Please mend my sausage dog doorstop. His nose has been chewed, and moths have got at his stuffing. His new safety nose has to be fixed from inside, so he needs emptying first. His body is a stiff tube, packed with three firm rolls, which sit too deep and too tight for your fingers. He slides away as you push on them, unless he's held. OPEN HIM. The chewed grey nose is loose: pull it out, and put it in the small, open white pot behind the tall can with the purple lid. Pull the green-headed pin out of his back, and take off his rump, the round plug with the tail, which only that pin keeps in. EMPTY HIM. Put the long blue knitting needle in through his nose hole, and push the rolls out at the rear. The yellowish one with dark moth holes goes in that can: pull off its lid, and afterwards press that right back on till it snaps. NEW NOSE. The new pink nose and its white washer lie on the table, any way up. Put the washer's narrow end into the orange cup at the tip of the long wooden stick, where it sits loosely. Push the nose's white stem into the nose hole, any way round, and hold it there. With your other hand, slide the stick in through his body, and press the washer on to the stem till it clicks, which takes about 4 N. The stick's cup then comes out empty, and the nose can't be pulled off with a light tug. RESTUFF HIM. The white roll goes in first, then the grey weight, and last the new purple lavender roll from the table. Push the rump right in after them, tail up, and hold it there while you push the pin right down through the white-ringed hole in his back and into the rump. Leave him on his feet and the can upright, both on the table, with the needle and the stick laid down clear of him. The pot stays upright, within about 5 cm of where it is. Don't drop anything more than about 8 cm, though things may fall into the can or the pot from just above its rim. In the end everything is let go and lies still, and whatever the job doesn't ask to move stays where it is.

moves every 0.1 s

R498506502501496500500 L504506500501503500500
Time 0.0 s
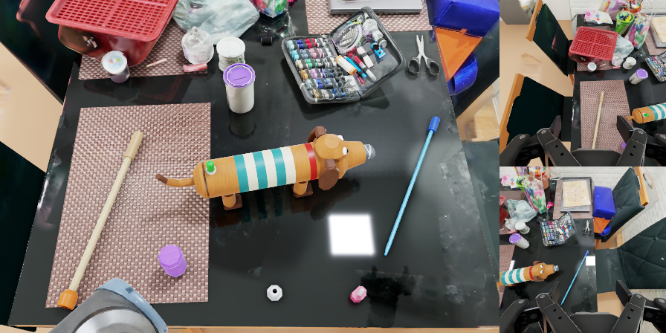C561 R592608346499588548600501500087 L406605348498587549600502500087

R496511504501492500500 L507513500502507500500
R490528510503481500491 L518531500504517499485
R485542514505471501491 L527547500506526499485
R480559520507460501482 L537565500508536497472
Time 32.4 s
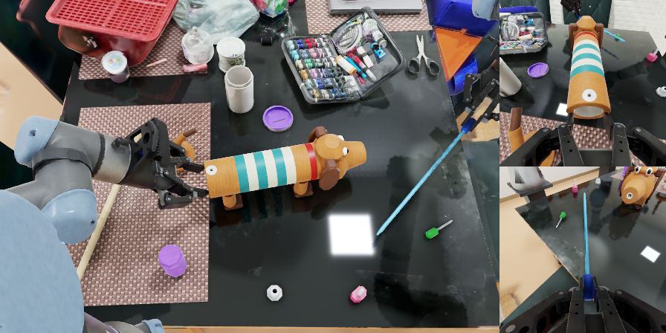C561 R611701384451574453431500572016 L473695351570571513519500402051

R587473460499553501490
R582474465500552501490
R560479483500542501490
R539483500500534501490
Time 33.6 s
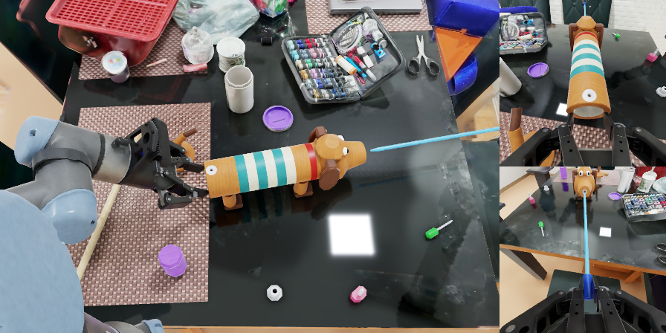C561 R632693382433573487481500598016 L473695351570571513519500402051

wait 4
R495500499
R489500498
R483500497
R479499495501500499490
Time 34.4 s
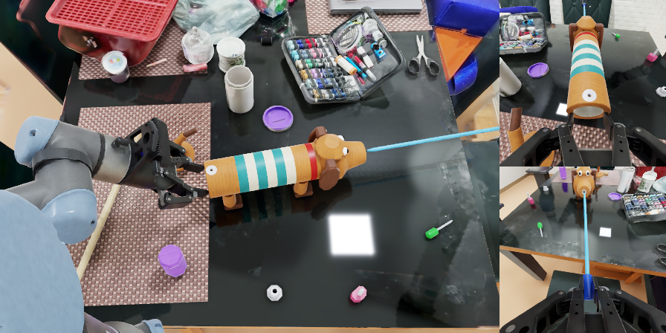C561 R630694382433573487482500598016 L473695351570571513519500402051

R474499495
R471499494
R460499492
R450498490
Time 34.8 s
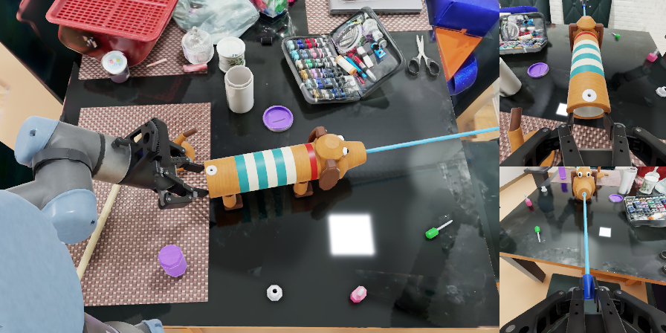C561 R623694380433573488482500598016 L473695351570571513519500402051

R446498489
R446498489
R447498489
R449499490
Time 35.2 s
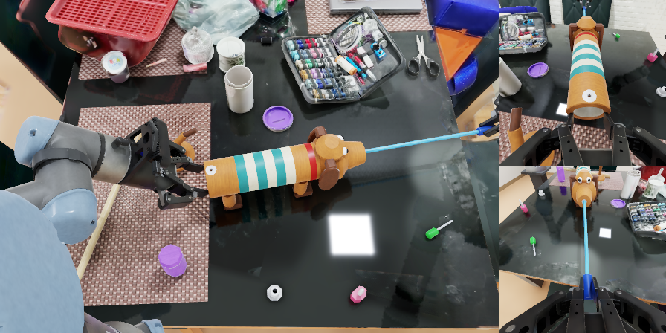C561 R610693378433574488482500598016 L473695351570571513519500402051

R454499490
R459499491
R471499493
R481498495
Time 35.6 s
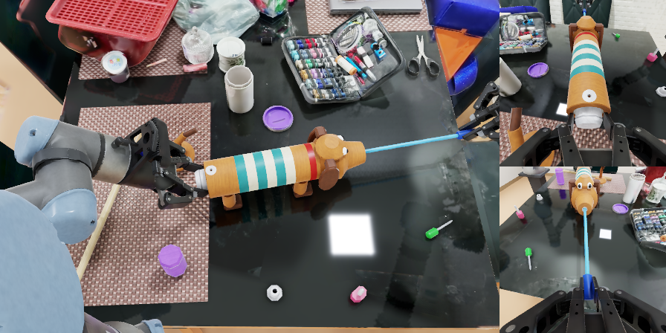C561 R600694376433574488482500598016 L473695351570571513519500402051

R490498497 L500500500500500500460
R496498499 L500500500500500500460
R499499499 L500500500500500500460
hold
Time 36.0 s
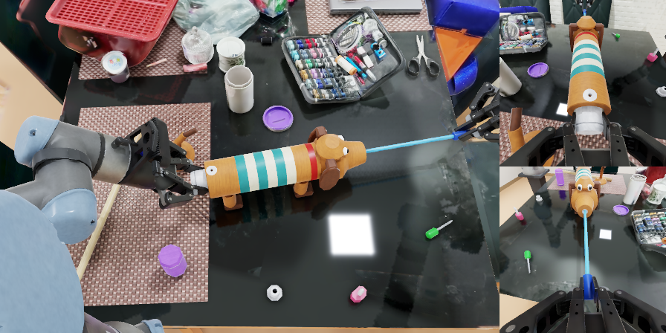C561 R599693376433574488482500598016 L473695351570571513519500402042

L500500500500500500460
L500500500500500500460
L493500498500500500460
L486500497
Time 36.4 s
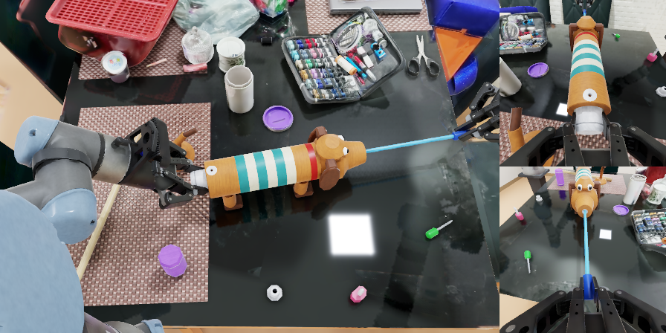C561 R599693376433574488482500598016 L473695351570571513519500402042

L472500494
L460500492
L452500488
L447500486
